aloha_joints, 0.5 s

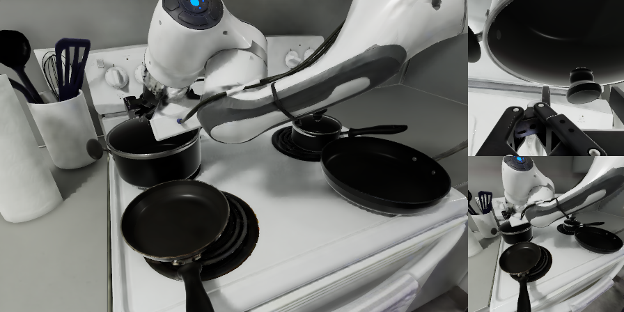R joints 38 48 -5 -64 -42 150 58, 779 482 163, 75 5 -67, -10 99 -3, 67. Camera 195 597 404, 73 -41 -54, -49 -87 -1
[0.663, 0.841, -0.091, -1.123, -0.734, 2.617, 1.021, 0.75]

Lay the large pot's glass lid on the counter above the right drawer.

[0.635, 0.918, -0.065, -1.019, -0.698, 2.627, 0.981, 0.75]
